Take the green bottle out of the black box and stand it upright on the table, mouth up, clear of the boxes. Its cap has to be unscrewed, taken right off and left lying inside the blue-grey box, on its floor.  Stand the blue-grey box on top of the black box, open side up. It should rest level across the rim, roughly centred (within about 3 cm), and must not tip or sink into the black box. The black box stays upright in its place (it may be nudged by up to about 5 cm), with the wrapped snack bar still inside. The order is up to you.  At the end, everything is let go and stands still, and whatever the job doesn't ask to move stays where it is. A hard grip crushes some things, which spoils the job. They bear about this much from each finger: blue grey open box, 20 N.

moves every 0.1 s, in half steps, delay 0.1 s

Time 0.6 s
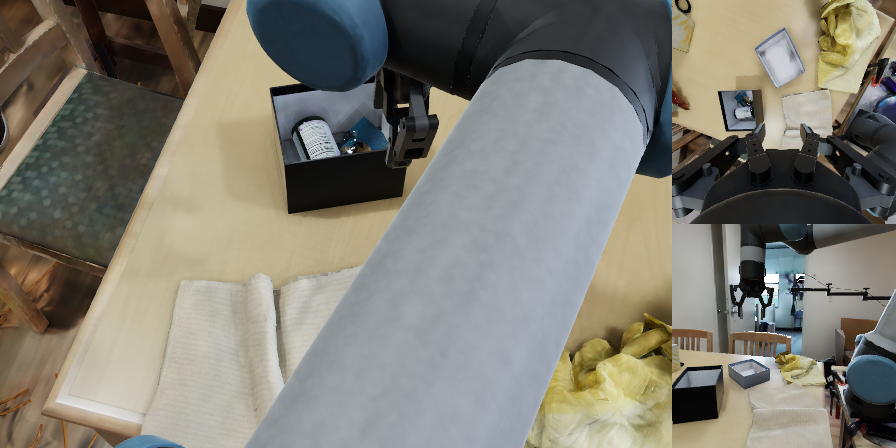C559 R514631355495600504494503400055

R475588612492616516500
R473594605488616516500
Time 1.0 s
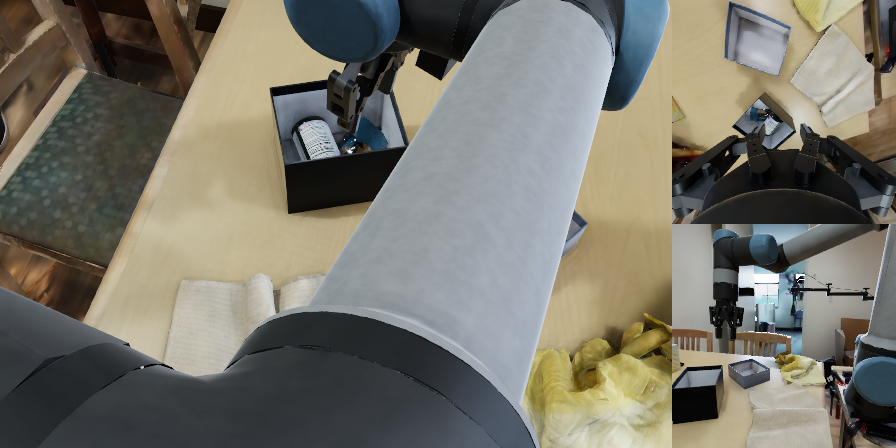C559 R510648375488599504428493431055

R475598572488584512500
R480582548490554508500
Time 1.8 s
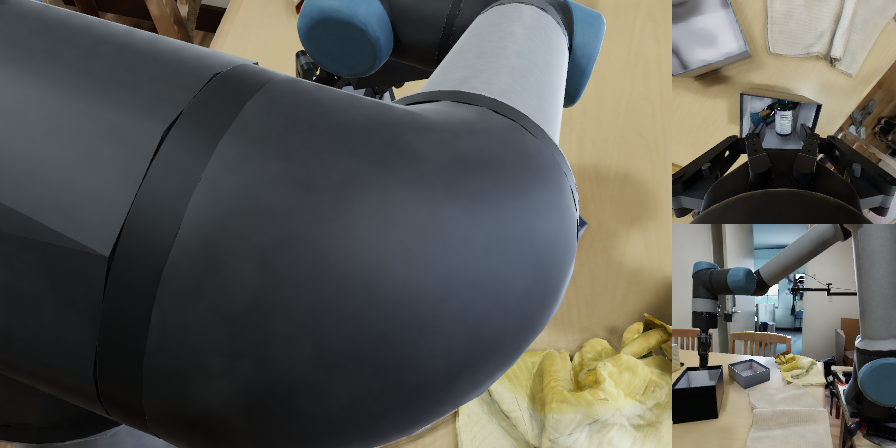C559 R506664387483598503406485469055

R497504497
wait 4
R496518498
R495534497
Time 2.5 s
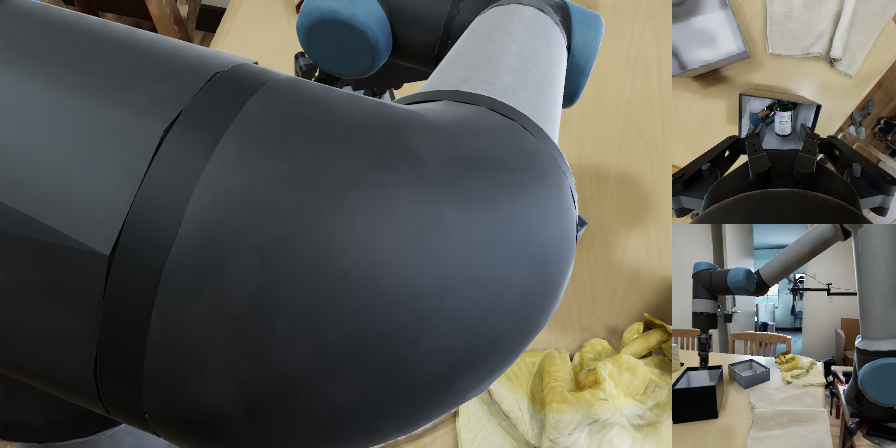C559 R506665387483598503406485469055

R490562498
R487578499
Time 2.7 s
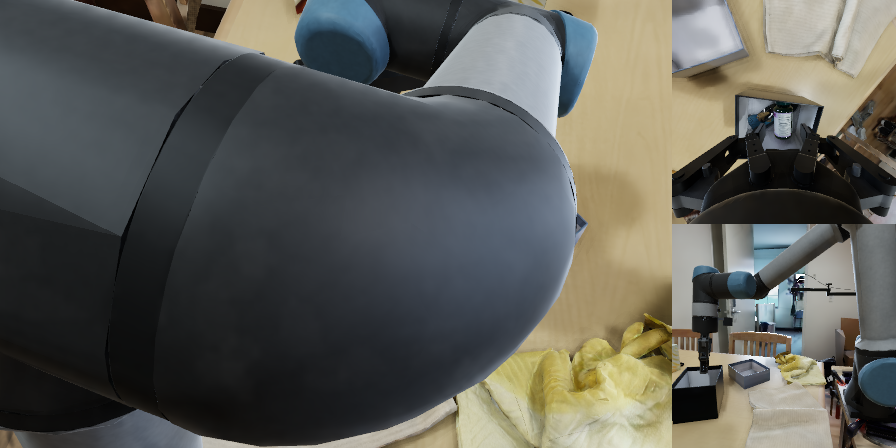C559 R505670386483598503406485469055

R485588500
R485584500
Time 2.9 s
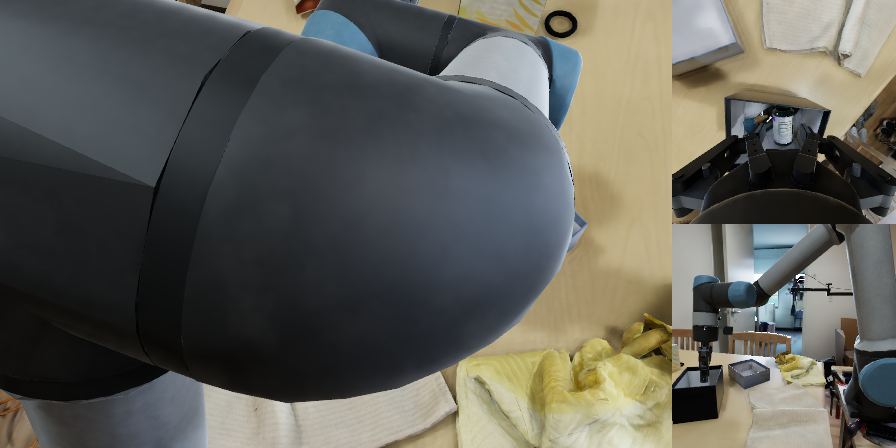C559 R503678386483598503406485469055

R488570501
R490560502502498501500
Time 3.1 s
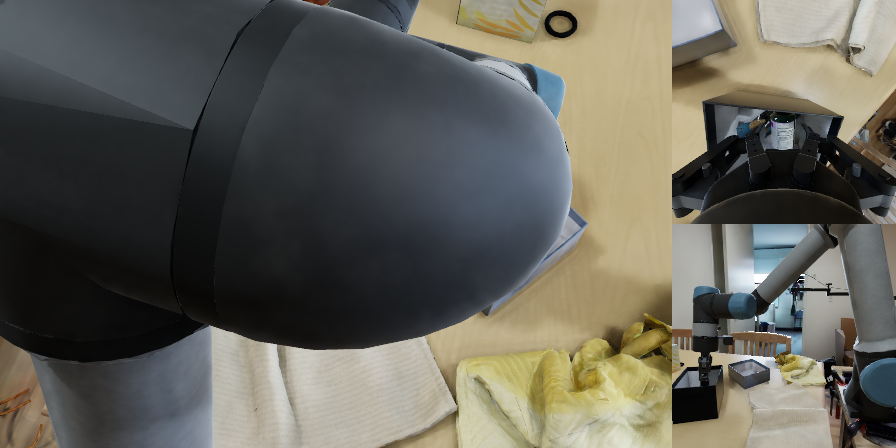C559 R502685386483598503406485469055

R492544503501498503500
R493534501500500504500
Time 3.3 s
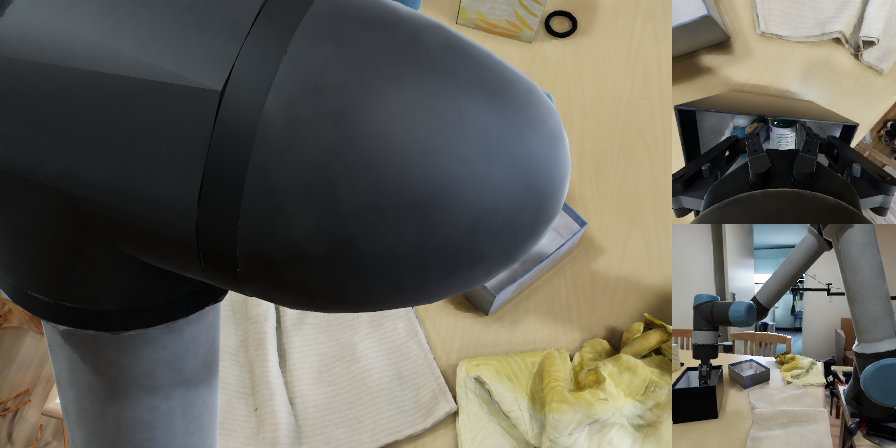C559 R502690386482598503407484468055

R496522500
R497514501498500504500
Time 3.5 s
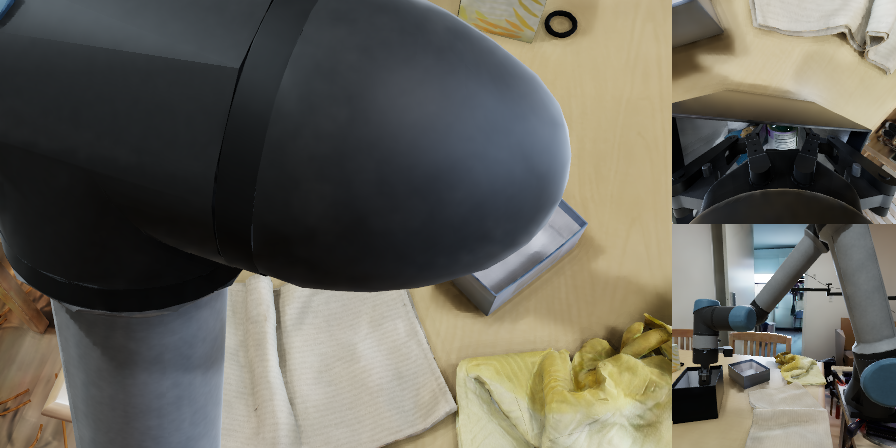C559 R501692386481598503407483468055

R499506502499500502460
R501502503499500502460
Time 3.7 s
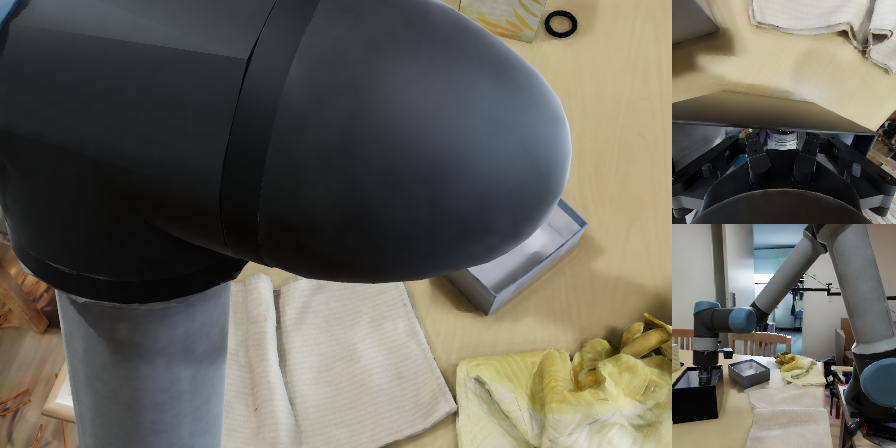C559 R501693386480598502407482468052

R502500501500500500460
R500500500500500500460
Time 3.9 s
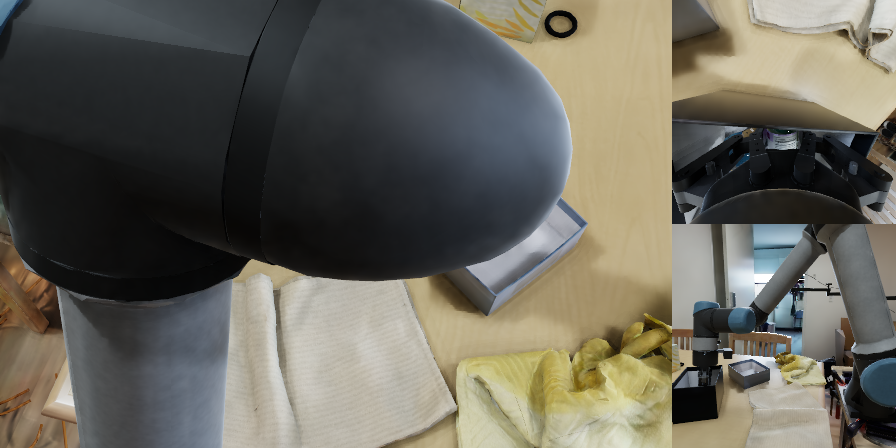C559 R501693387480598502407482468047

R500498500500500500460
R500498500500500500460
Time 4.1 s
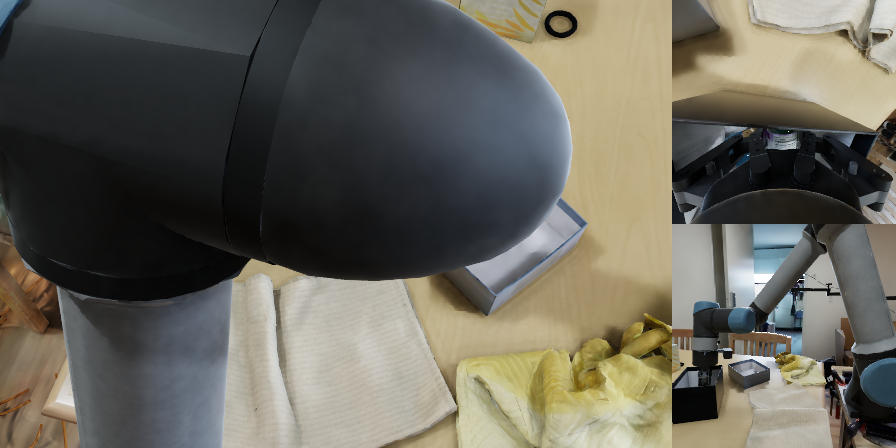C559 R501693387480598502407482468047

R500494500500506500490
R500490500500514500490
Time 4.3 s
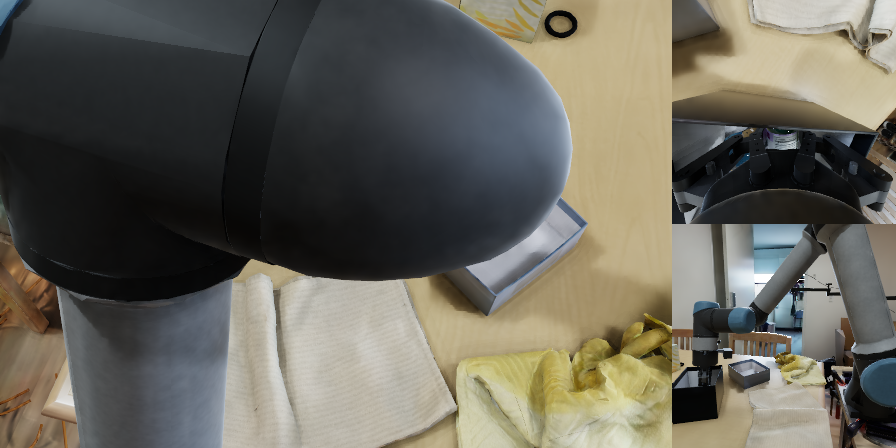C559 R501692387480598502407482469047

R500478500500520500490
R500466500500522500490
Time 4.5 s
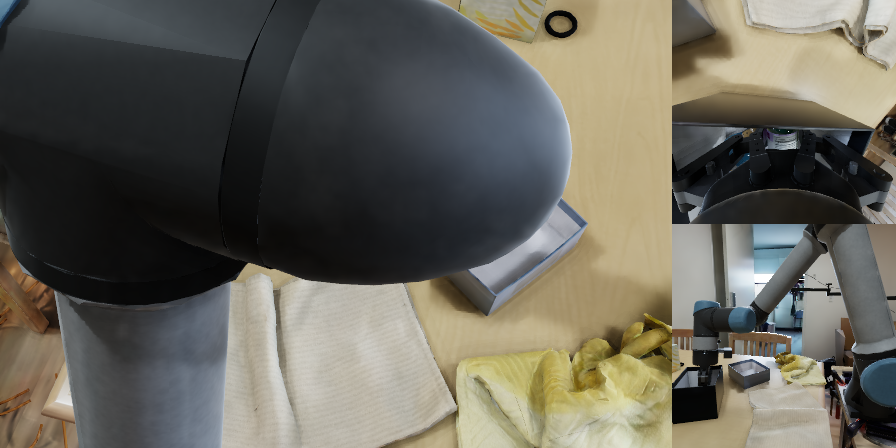C559 R501691386480598503405482475047

R502448501502518501490
R504438502502512501490
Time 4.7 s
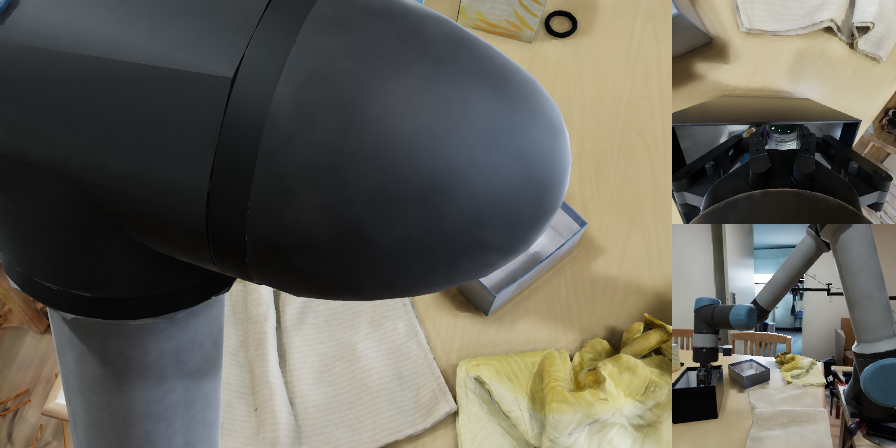C559 R500688386480598504404481481047

R505426503
R505420503
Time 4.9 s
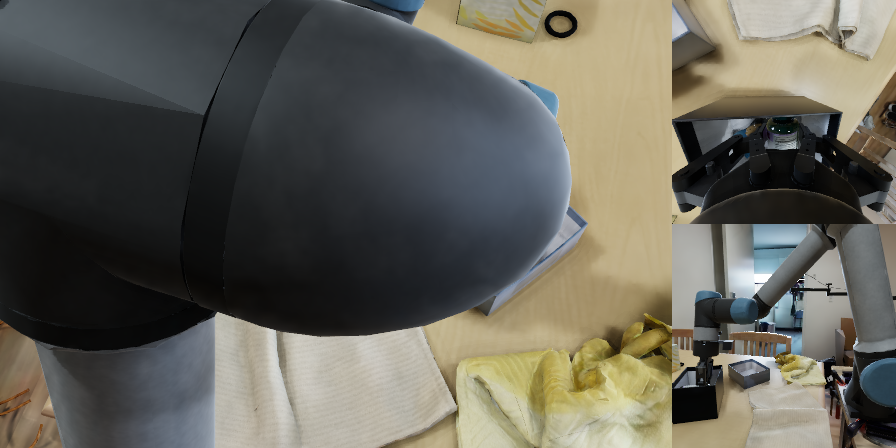C559 R501682386480598505403481483047

R505410504
R503408503
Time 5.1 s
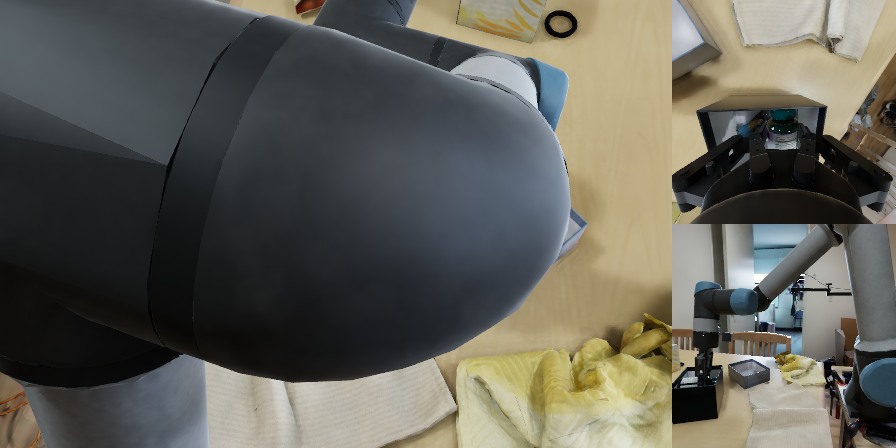C559 R501675386480598505403481483047

R503418503
R503432503
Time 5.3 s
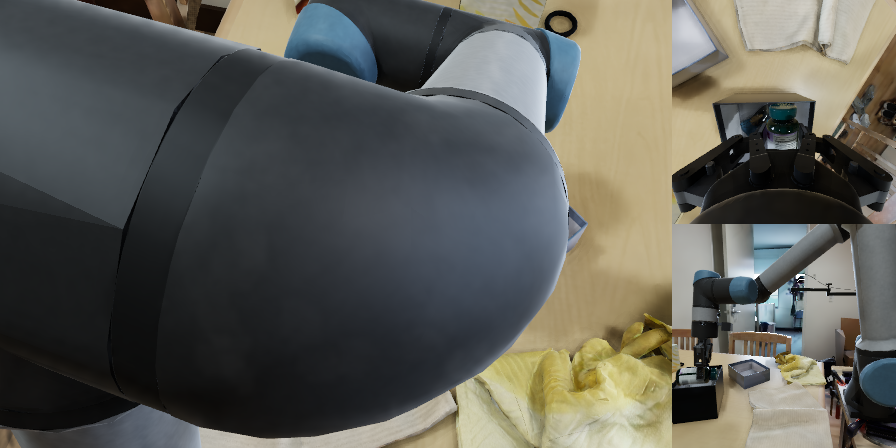C559 R501669386480598505403481483047

R503460503
R503478503
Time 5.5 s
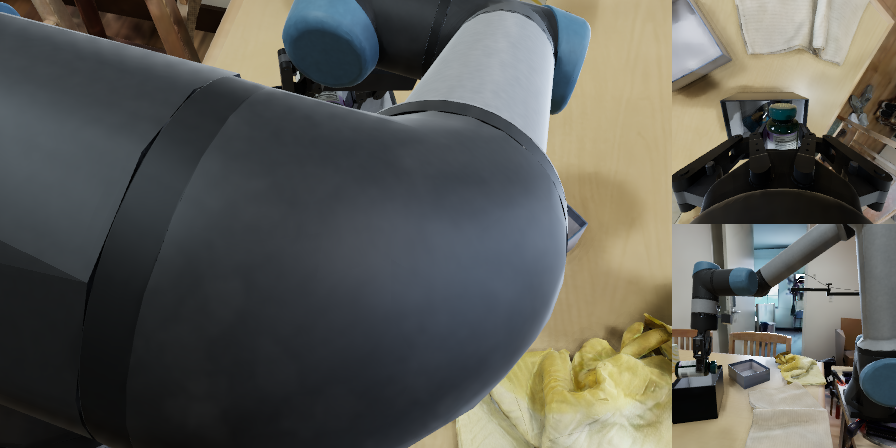C559 R501663386480598505403481483047

R503492503
R503494503
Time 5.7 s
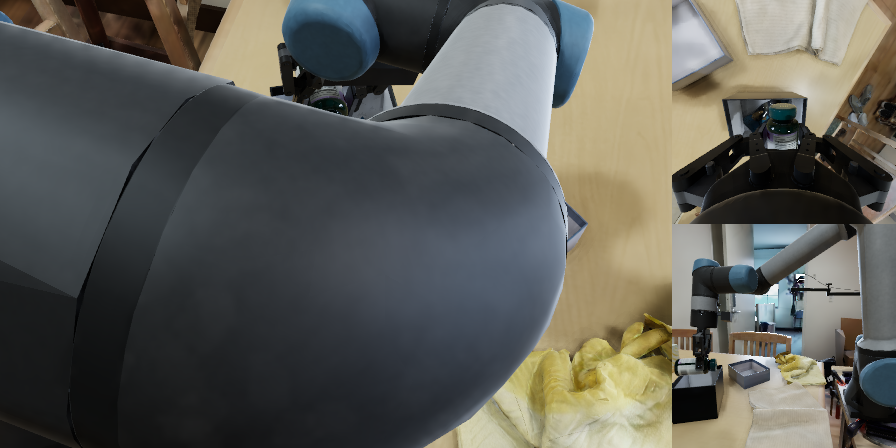C559 R501663386480598505403481483047

R503494503
R502496501
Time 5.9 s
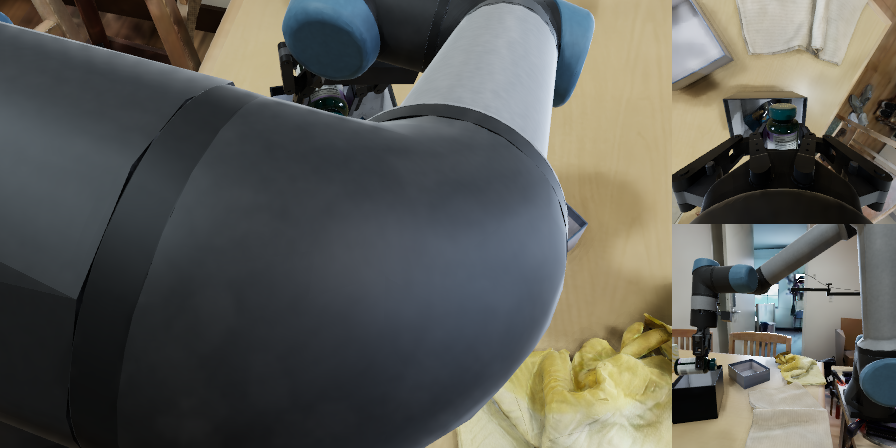C559 R501662386480598505403481483047

R502496501
hold
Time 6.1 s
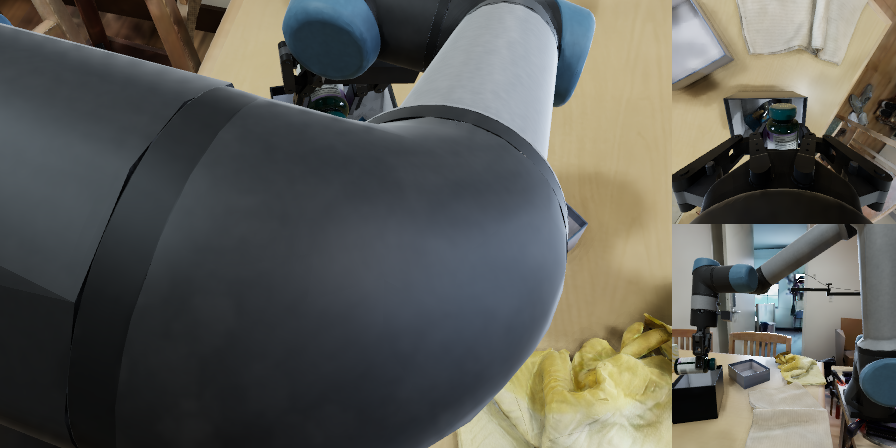C559 R501662386480598505403481483047

hold
hold
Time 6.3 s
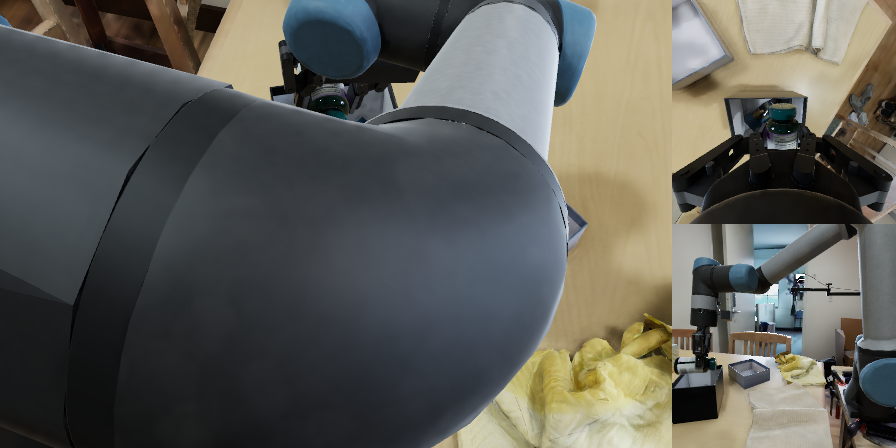C559 R501662386480598505403481483047

hold
R490486493495500497490
R478474485488498497490
R462458473472494494490
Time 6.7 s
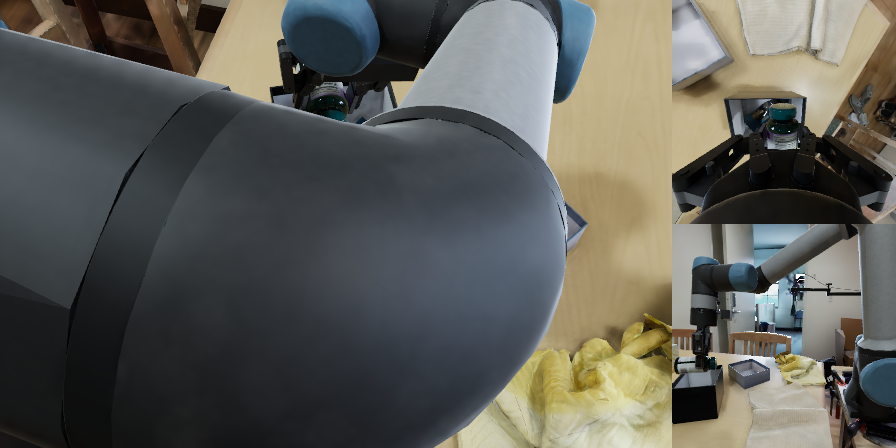C559 R500661386481598503403482483047

R453450467460490490490
R445448461442484482490
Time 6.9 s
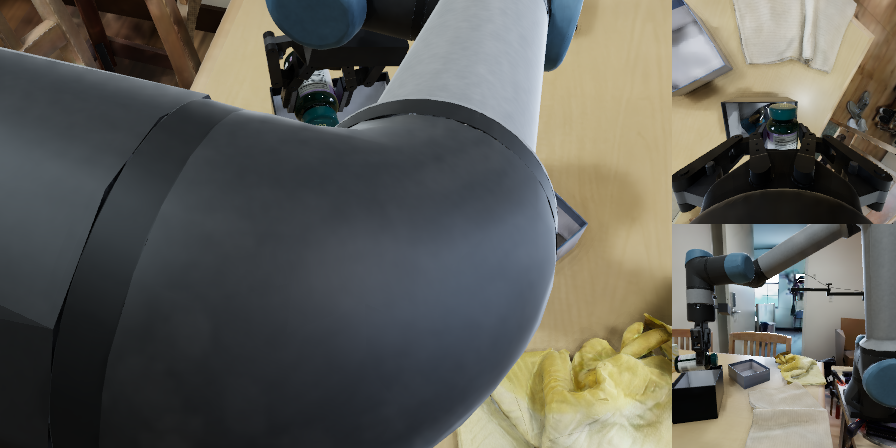C559 R496655382484598490403482483047

R441456457434480476490
R439468456428474469490
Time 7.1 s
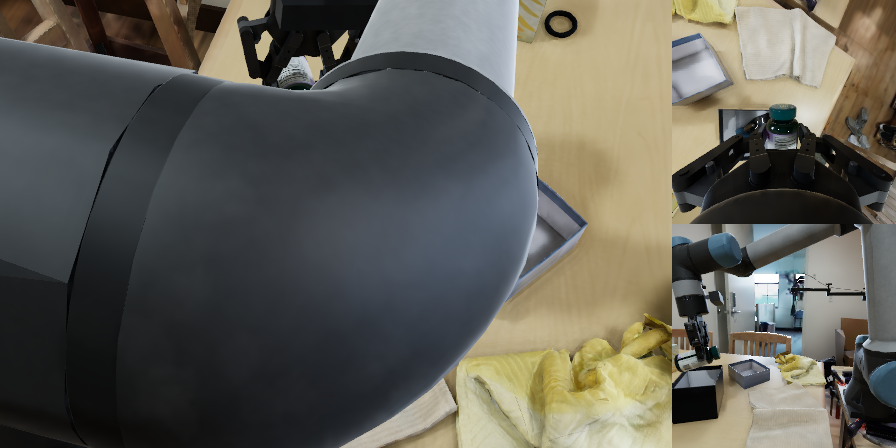C559 R490651378492595469403485480047

R437478455430470465490
R438494458434464461490
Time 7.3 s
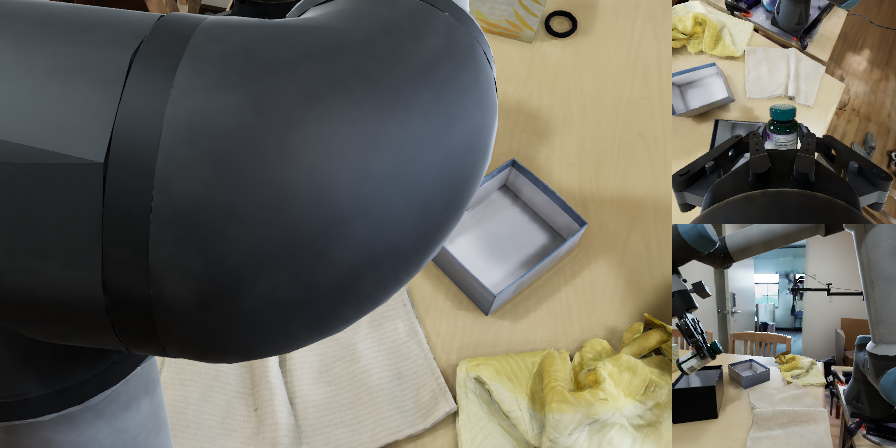C559 R485648374505586449404490474047

R438504458438460458490
R443522462442456458490
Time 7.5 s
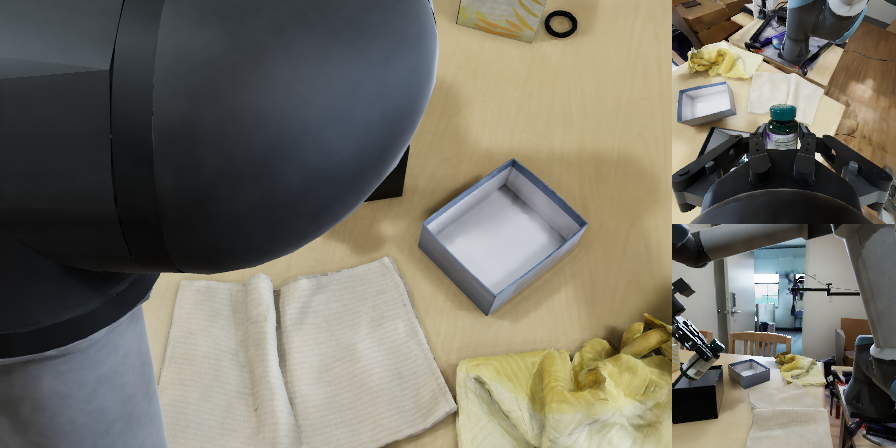C559 R481647371518576438406495467047

R445532466445452457490
R455548473450448457490
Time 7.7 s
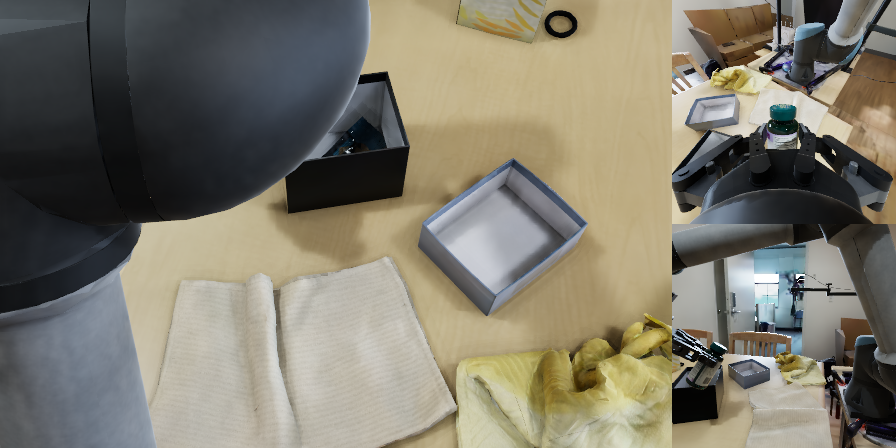C559 R474650367542556428413501451047

R460556477452444456490
R470572484457446460490
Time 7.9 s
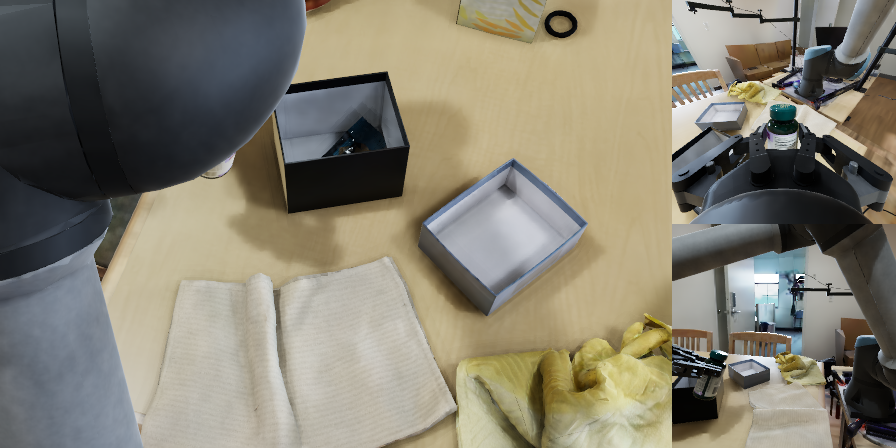C559 R471654365561537430423504436047

R475582488461448464490
R484592492472460474490
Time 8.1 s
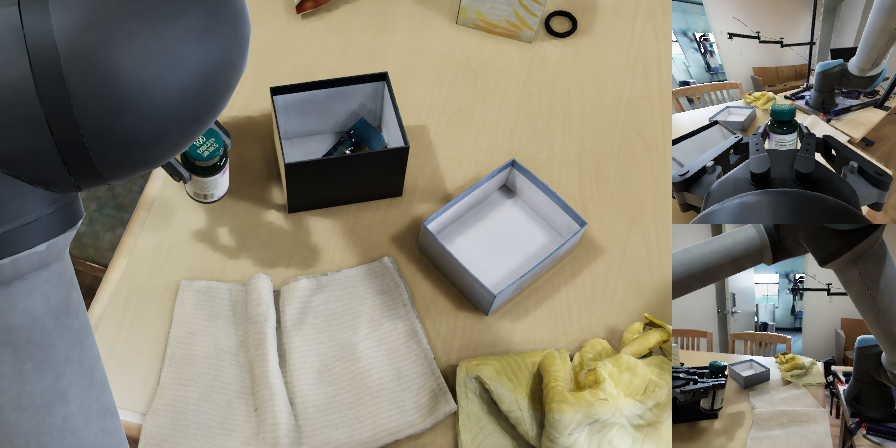C559 R468661364575521438436503424047

R488596492478470481490
R494588495489486490490
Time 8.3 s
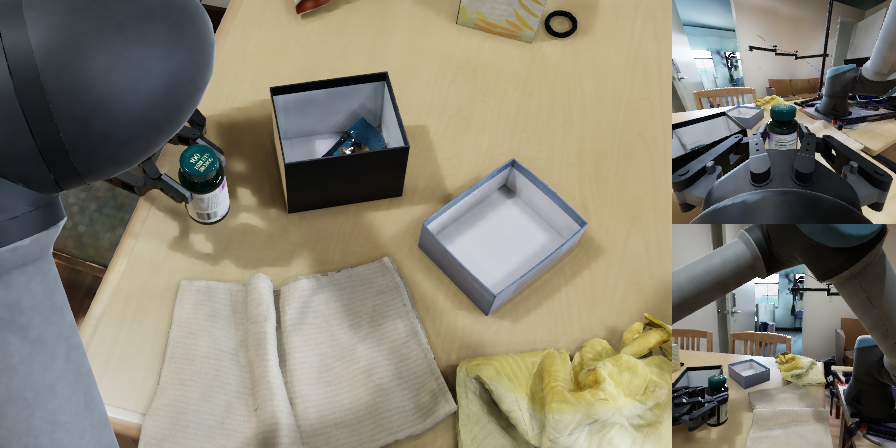C559 R467667363581514443443502418047

R495578496494492495490
R497554497
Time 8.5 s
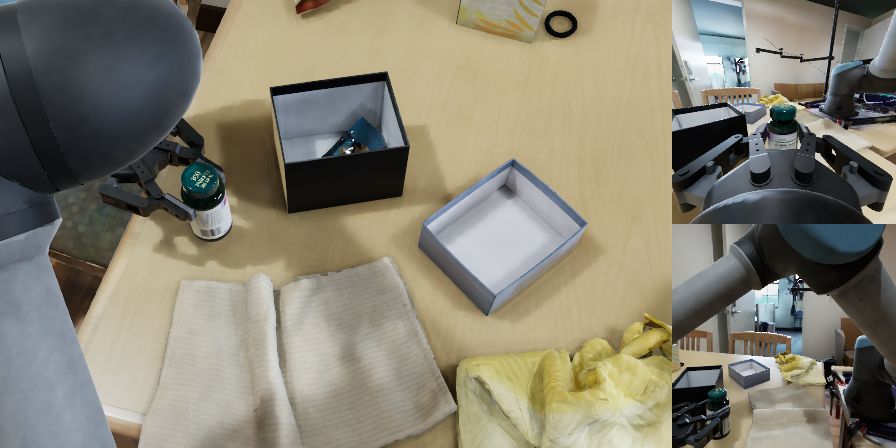C559 R467676363584510447446501416047

R499540497
R499524497
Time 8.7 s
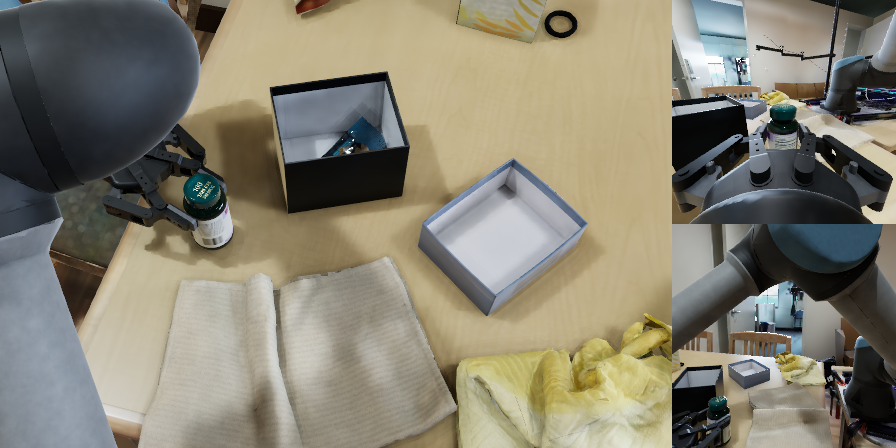C559 R466680363584509447447501415047

R499520497
R499512497
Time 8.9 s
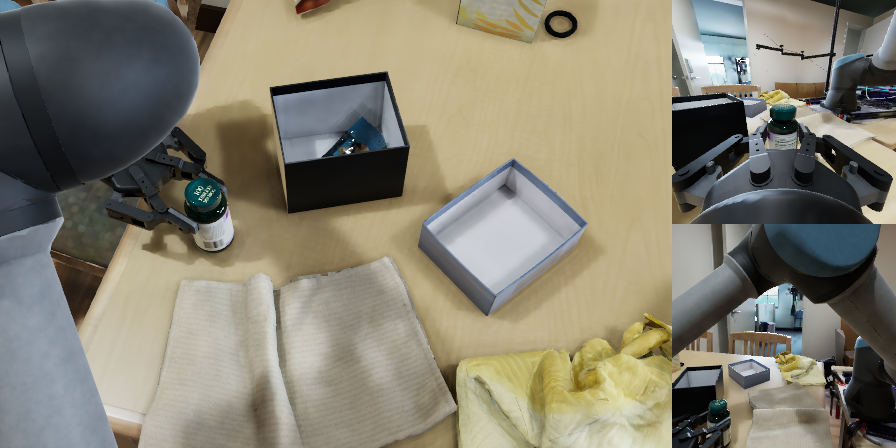C559 R466681363584509447447501415047

R501508498
R501506498
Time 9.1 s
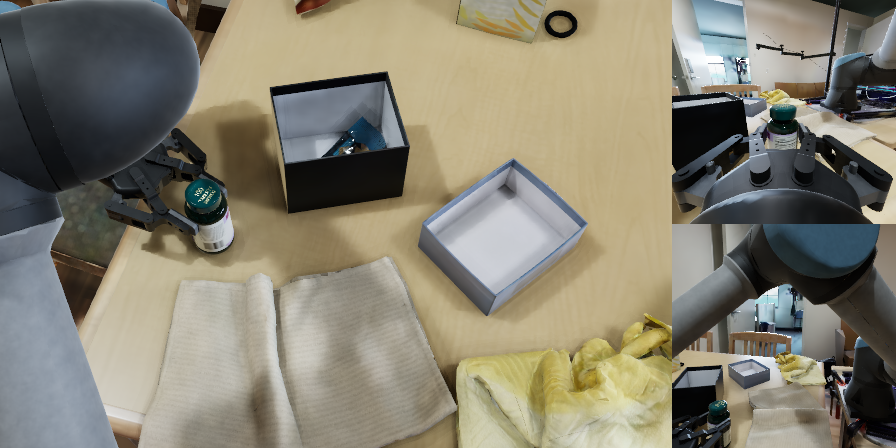C559 R466682363584509447447501415047

R499506497
R499504497
R499504497
R501504498
R501504498
R501502498498500499521
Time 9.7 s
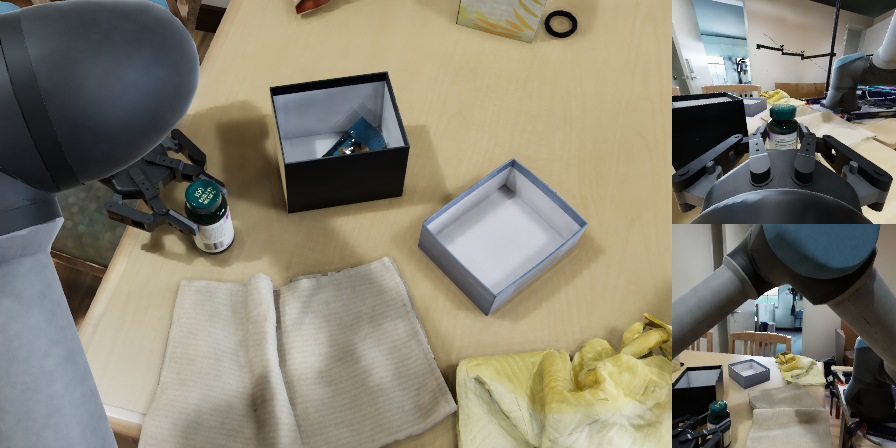C559 R466682363585509447447501415047

R499500497498500499521
R499498497503506508521
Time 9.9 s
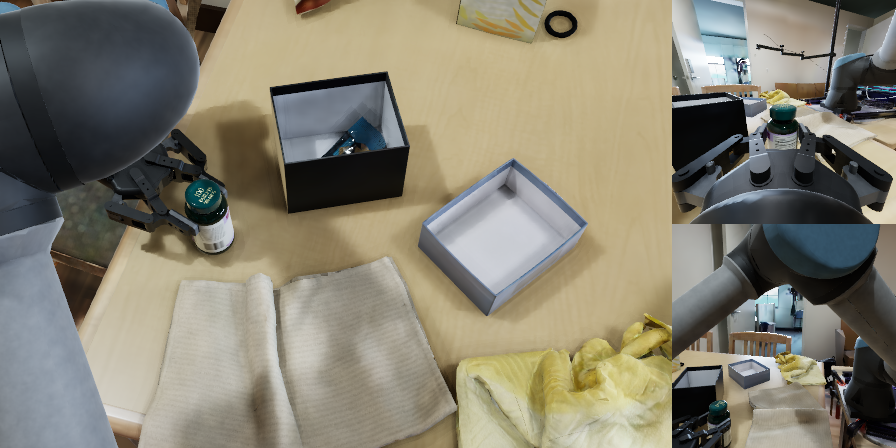C559 R466682363585509447447500415055

R499496497509512518513
R500492500516520532500
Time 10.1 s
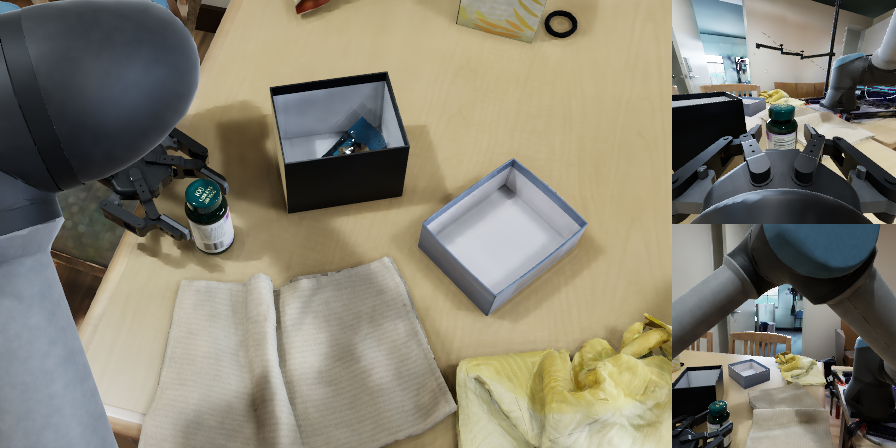C559 R466682362582514445444500417068

R498488499521524541500
R498484499528526553500
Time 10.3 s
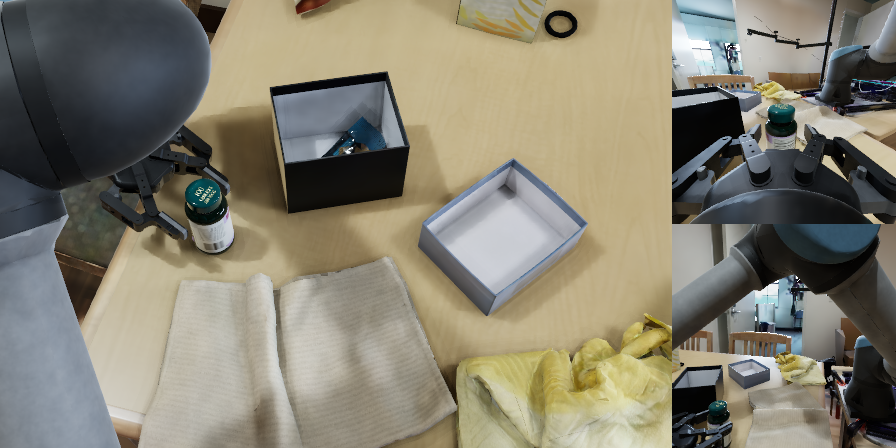C559 R466681362576527440438498421068

R498482499534526560500
R499480502539520564500
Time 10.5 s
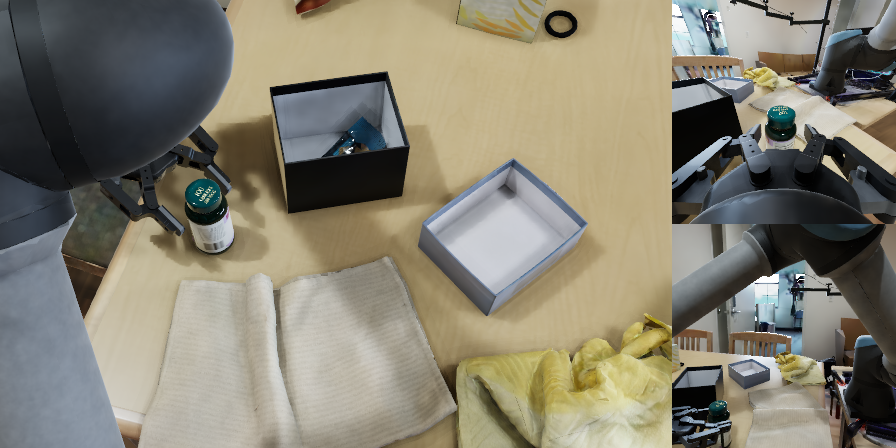C559 R466680362564546438433494426068

R498480504541516563500
R498480504546506561500
